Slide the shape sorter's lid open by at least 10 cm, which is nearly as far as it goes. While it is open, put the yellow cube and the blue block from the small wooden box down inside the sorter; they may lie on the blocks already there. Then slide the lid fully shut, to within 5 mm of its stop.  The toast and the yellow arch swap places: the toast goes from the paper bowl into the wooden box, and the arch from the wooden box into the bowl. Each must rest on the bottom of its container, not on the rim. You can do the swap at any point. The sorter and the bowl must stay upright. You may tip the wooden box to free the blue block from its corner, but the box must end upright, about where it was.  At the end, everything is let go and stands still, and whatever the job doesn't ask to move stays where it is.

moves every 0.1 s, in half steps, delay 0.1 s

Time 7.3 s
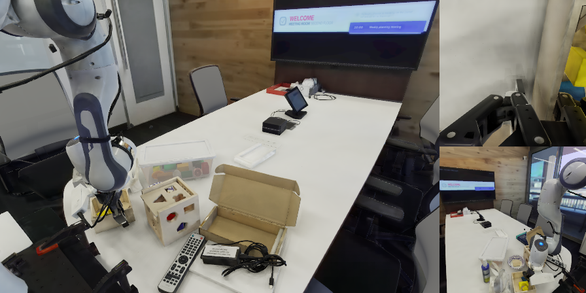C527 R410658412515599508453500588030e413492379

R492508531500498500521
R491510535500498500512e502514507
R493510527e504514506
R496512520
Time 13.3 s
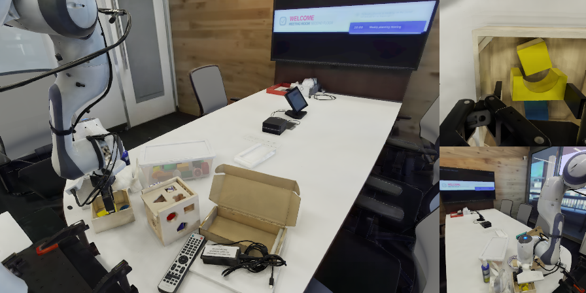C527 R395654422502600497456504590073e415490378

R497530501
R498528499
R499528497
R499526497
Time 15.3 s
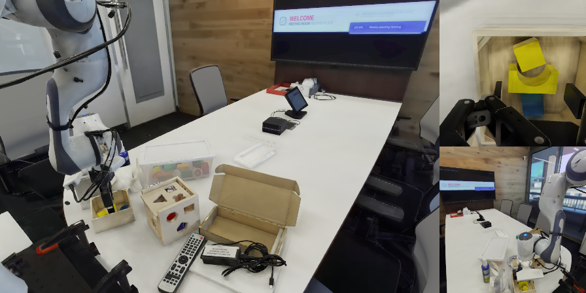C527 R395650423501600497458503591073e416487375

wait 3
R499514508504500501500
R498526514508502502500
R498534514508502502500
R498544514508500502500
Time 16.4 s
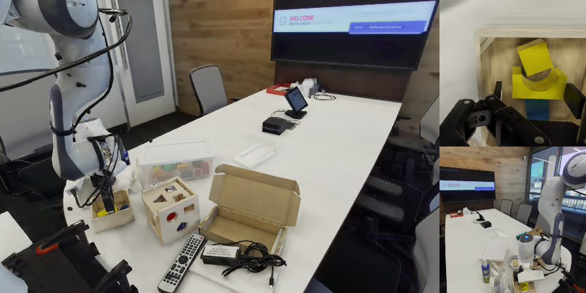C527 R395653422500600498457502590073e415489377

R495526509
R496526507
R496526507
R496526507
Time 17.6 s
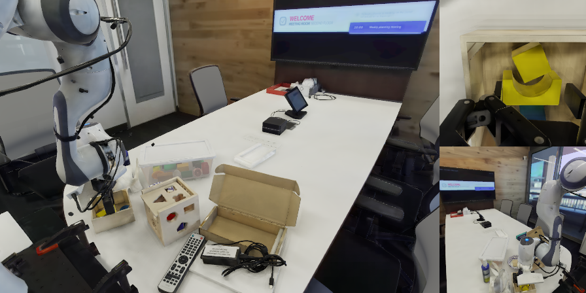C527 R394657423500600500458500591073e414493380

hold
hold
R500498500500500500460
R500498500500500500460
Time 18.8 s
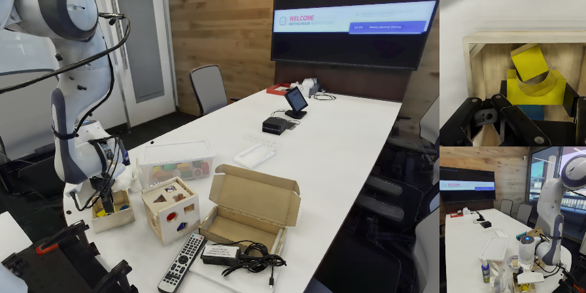C527 R394653423499600501458499591062e415489377

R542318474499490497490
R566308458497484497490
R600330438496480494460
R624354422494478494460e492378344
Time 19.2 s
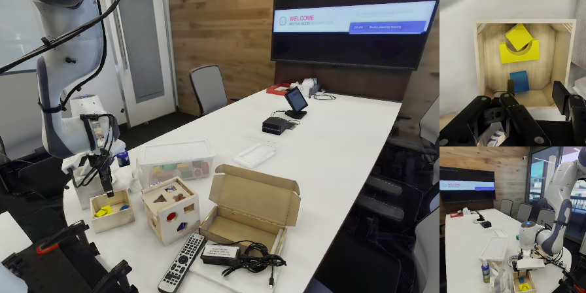C527 R398632426497600503457496590045e420475364

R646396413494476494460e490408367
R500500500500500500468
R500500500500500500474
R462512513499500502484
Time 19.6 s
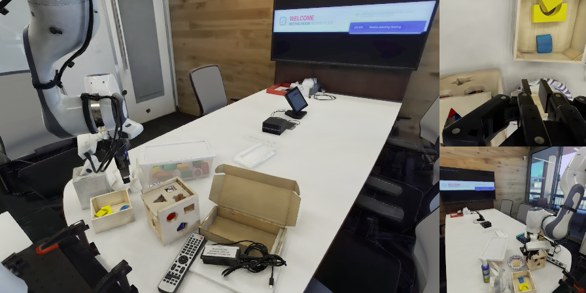C527 R415619421499600503453497588012e422464349

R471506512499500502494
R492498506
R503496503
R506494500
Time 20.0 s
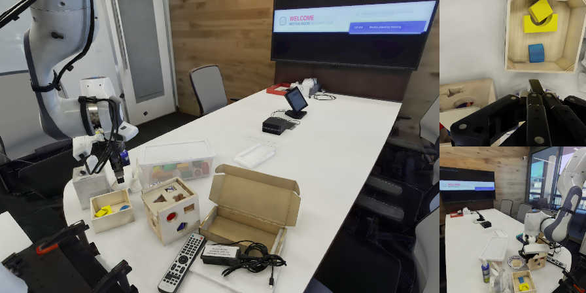C527 R410621422498600503453496588000e421466352

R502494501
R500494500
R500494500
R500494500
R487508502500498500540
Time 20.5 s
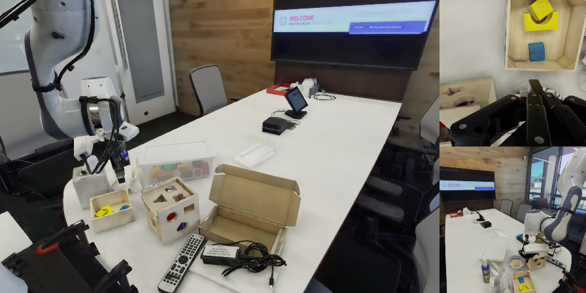C527 R410621422498600503453496588000e421466352

R475522505498496499540
R450548505499492497540
R430574507497490497540
R420590506496490499540
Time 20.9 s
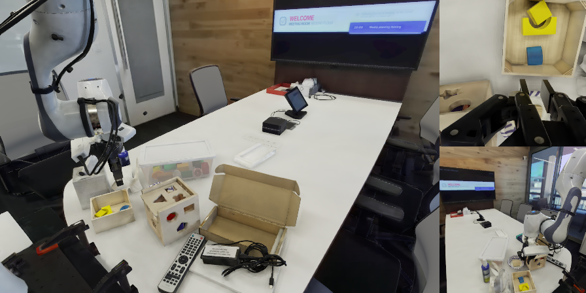C527 R407623423499600503451497587026e420467355

R420596508496490501540
R434588508496492501533
R447580508496494499524
R463562505498496499514
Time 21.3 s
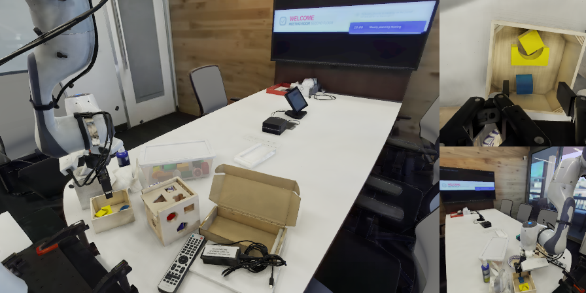C527 R394635422500600500446499584063e416474365

R474548502500498500505
R487530500
R496520501
R501512503
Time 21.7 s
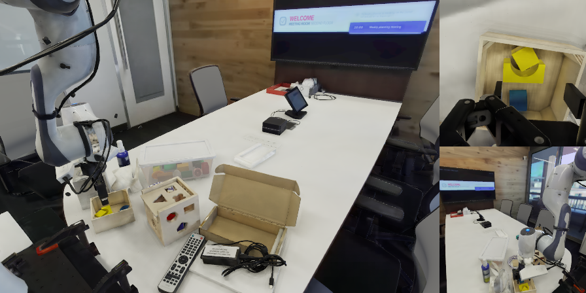C527 R390641422500600500444500583072e413479371

R501508503
R500508500
R500508500
R499508497
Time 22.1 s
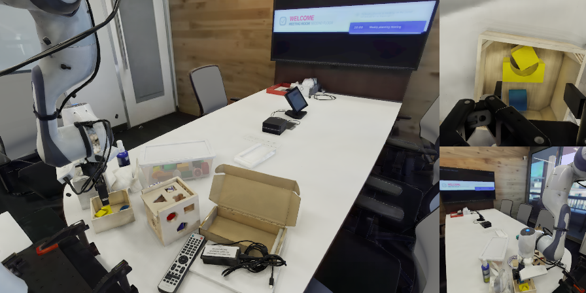C527 R390641423500600500445500583072e413480371

R498506499
R498504499
hold
hold
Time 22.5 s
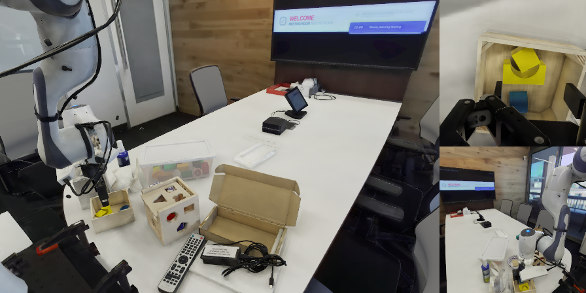C527 R390642422500600500445500583072e413480372

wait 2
R502518501
R504536501
R504554501
R502568501
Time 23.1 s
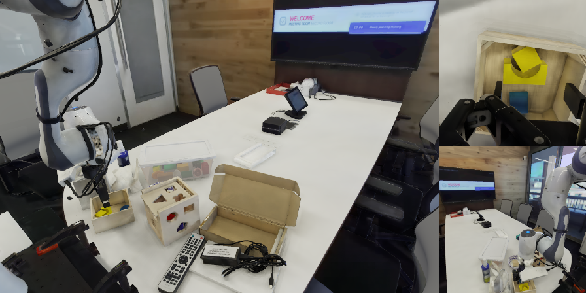C527 R391644423500600500445500583072e413482373

R499564502
R497556503
R497544501
R498536499
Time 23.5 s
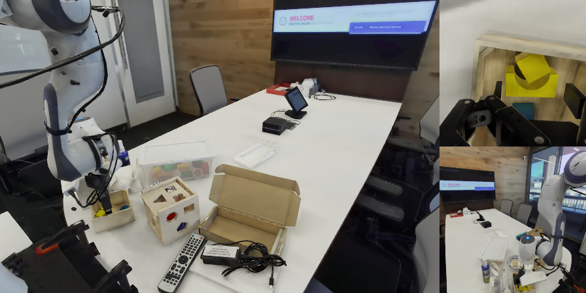C527 R391653422500600500445500583072e412488378

R500522500
R499512502
R499506504
R499502504
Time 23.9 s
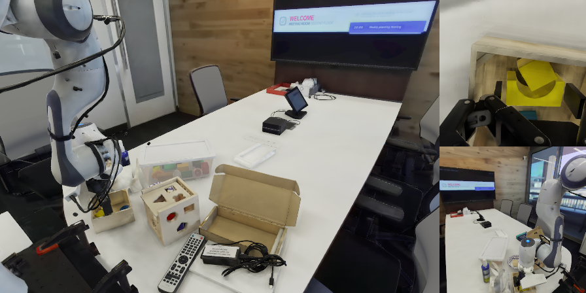C527 R391656421500600500445500583072e410492380

hold
hold
hold
hold
R500500500500502500460
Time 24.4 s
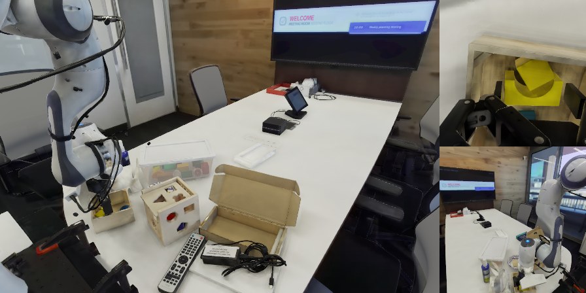C527 R391656422500600500445500583072e410492380

R500500500500502500460
R500498500500502500460
R500498500500500500460
R500486494500500500460
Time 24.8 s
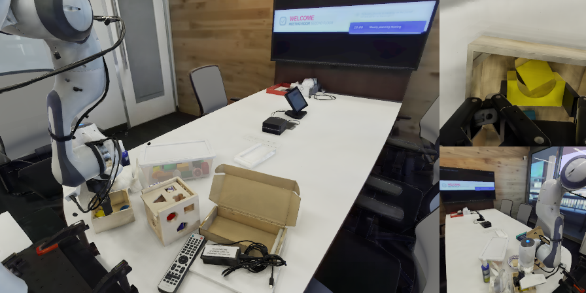C527 R391656422500600500445500584062e410492380

R499472489500500500460
R502448488
R504424489
R518380485
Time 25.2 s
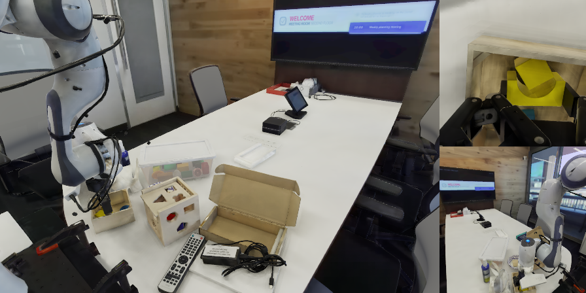C527 R390655422499600501445499584062e411490379

R533348475
R569330461495496496490
R598326445493492496490
R630348430494490494490
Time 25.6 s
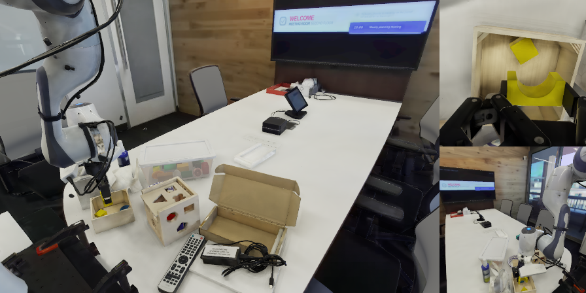C527 R394638425498600503447496585062e416478368

R646372419493488496490
R659404412493488496490
R661426411492488498490
R649444416492488498490
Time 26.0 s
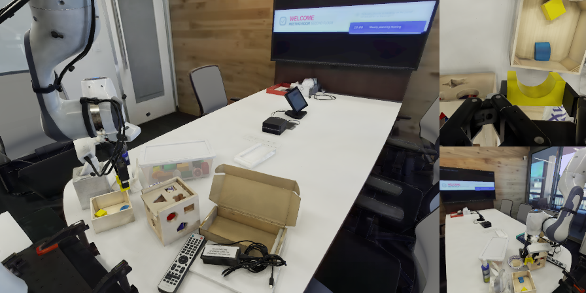C527 R416620419499600504445496583062e422465349

R636454422492488498490e495462425
R609476434492490499490e499478451
R587494444492490499490
R560520458492492499490
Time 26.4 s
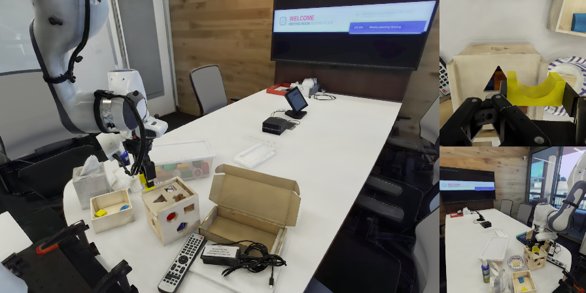C527 R437615412500600504443497582062e425461339

R541540471492492499490
R524546485493492502490
R510548495495494503490
R499542496
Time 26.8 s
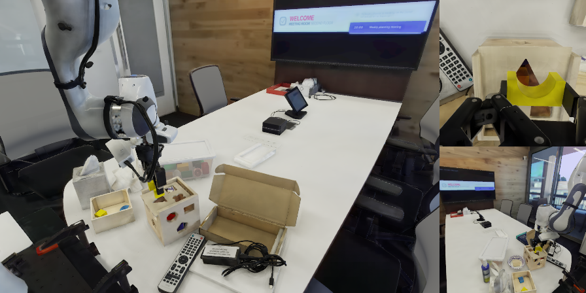C527 R444619407501600501441499581062e428463340

R494536494
R494524494
R497512495
R501504498
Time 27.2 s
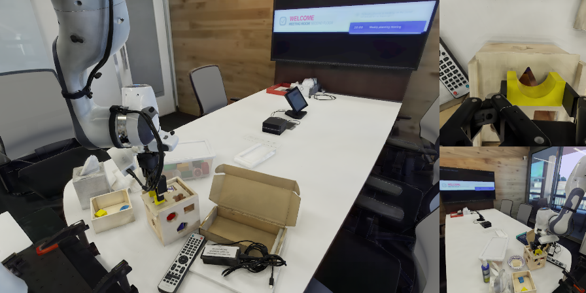C527 R443625407499600501440499580062e431466343

hold
R503498497
R501498496
R501498496
R501498496
R501498496
R501498496
R501498496
R501498496
R501498496
R501498496
R501498496
R501498496
R501498496
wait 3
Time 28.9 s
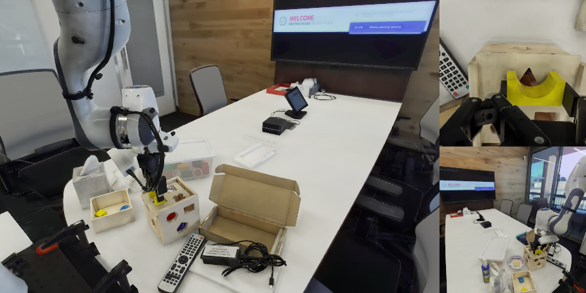C527 R444625407500600500440500580062e431467343

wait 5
R498500499500498500514
R498500499500498500510
R498500499500498500510
hold
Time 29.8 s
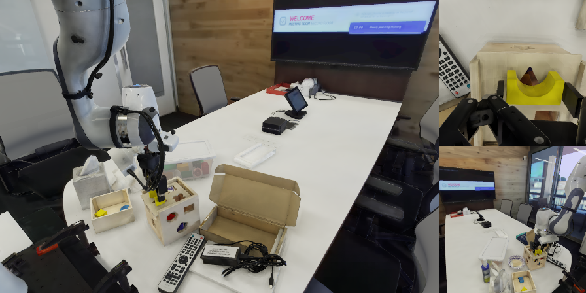C527 R444625406500600500440500580070e431466343

R496484494
R494468492
R503452503
R514440515
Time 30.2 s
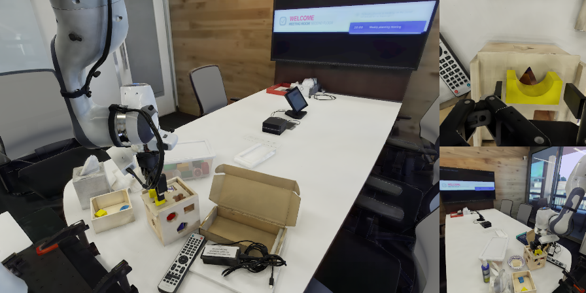C527 R444623406500600500439500579072e430465342

R531456535495502496500
R543478550488502492500
R547504562486502491500
R546524572484504491500
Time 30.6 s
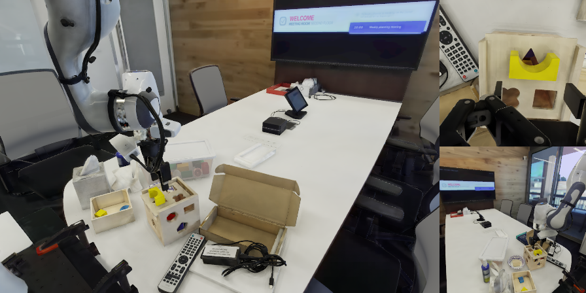C527 R448616409504600496438506579072e427463340

R536536564487506494500
R529542553490506497500
R519538538496506499500
R514532523498506499500
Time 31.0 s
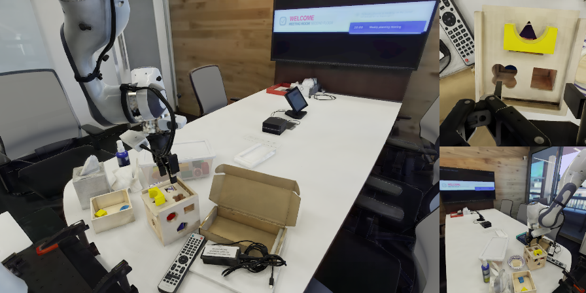C527 R453617416509599490438513578072e428466345

R510526516498506499500
R505520512500506500500
R502518513
R502516513
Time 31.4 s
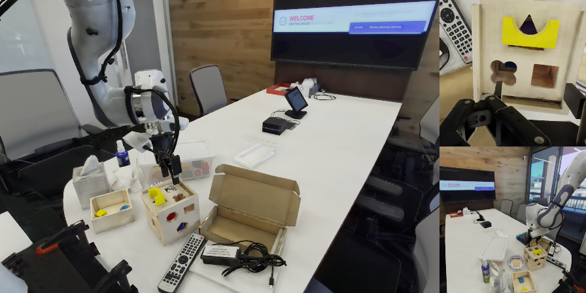C527 R454618417509599489439514578072e430468347

R500516513
R501512511
R500508506
R501502503
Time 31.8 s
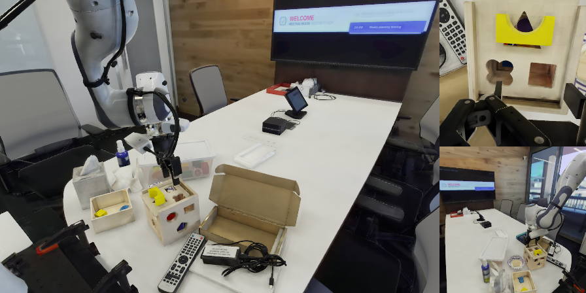C527 R454620419508599489440514579072e431469348

hold
hold
R501496498
R499496497
R499496497
R499496497
R499496497
R499496497
R499496497
R499496497
R499496497
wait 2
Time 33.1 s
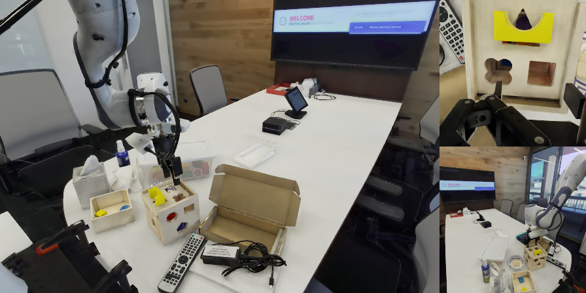C527 R455620419508599489441513579072e431470349

R497500497
hold
hold
hold
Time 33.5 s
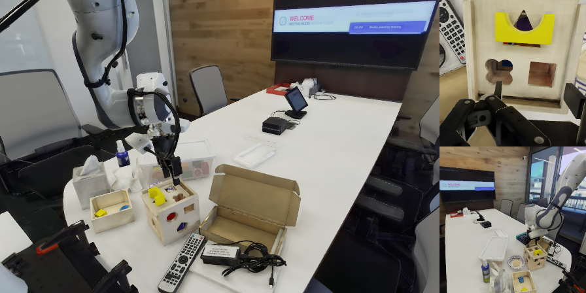C527 R454620419508599489441514579072e431470349

hold
hold
R502518501500500500460
R504538499500502500460
R504550499500502500460
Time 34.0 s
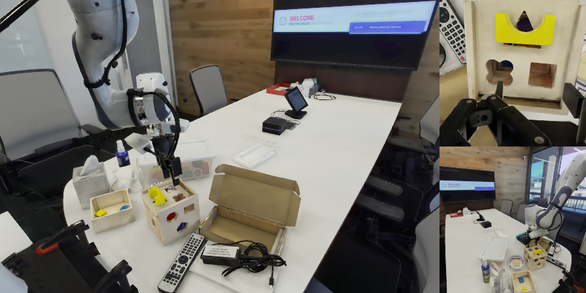C527 R454621419509599489440514579065e431470349

R501560503501502503462
R499560508501502503472
R503558511501502503481
R505544516502502501491
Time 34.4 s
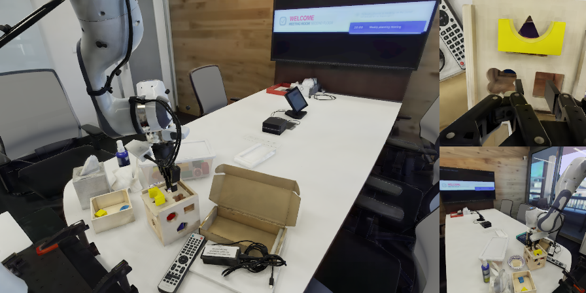C527 R454626416509599488440515579026e433472350

R507532519
R500522513
R490518505
R480518496
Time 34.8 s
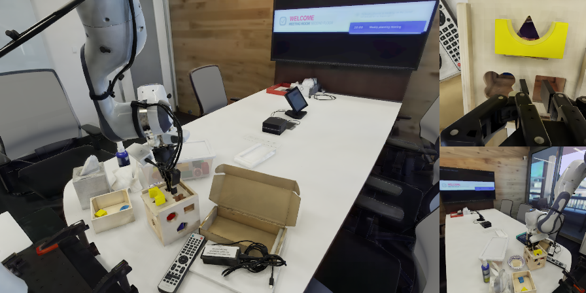C527 R454628417509599488440515579021e434474352

R468516488
R452514474
R440512464
R432510457
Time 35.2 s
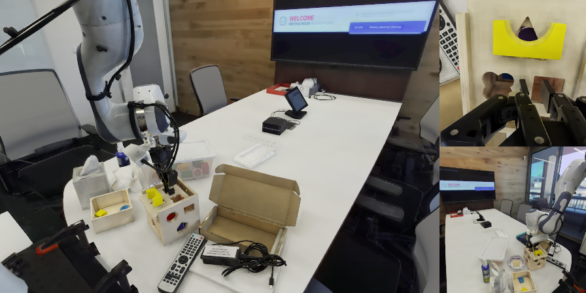C527 R451628415510599489440515579021e432473351

R431508455
R431508453
R433506453
R435506454
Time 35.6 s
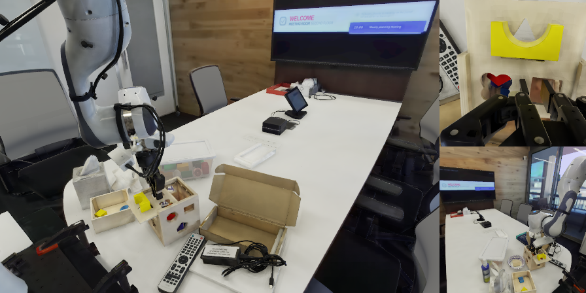C527 R442628409509599488440515579021e429469350

R436504456
R447504464
R457504471
R472504483
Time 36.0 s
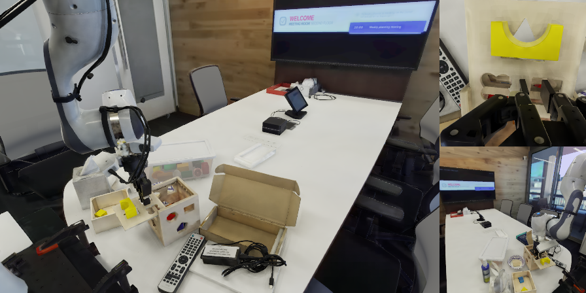C527 R434628403509599488440515579021e425467350

R483504493
R492504498
R497504501
R497504501
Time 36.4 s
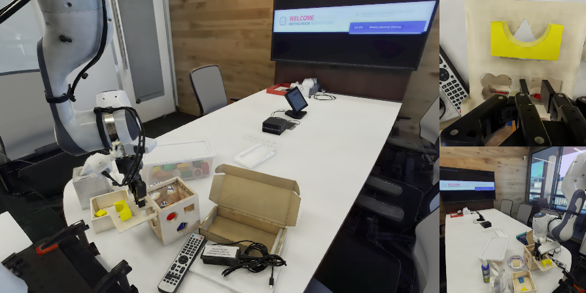C527 R432628401509599488440515579021e424466349

R497504501
R497504501
R497504501
R497504501
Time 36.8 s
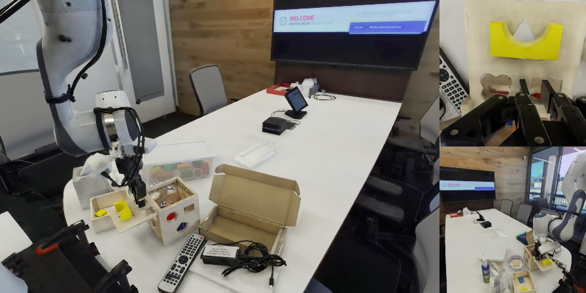C527 R432628401509599489441514579021e424466349

R497504501
R494482498499500502521
R492462493499500502521
R482436503502502501518
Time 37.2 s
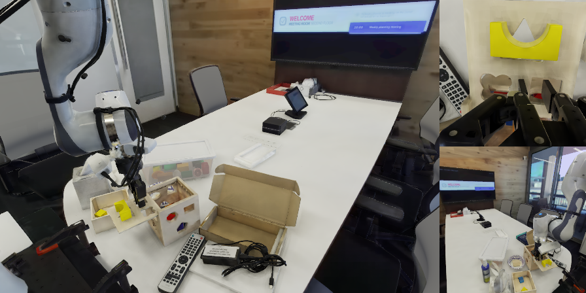C527 R431628401509599489441514580029e423465349

R475416511502500501509
R462426528503498497500
R450444538504498495500
R424484553507500492500
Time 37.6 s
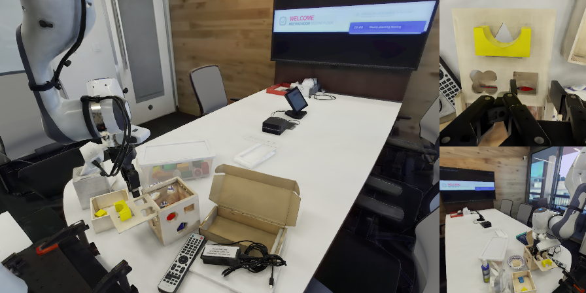C527 R426619406508599493442510581043e418461346

R401516567509504490500
R384540580512506489500
R382556592516506488500
R405574591516506490500
